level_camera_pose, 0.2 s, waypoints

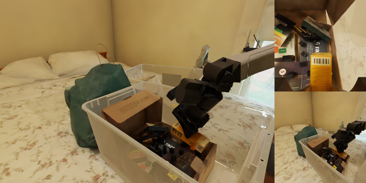R 197 363 428, -23 88 42, 74 -12 66, 42. Camera 449, 0 42 91, 100 0 0
R549591357477588542574488566042

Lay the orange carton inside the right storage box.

R550586358475587542574489566037
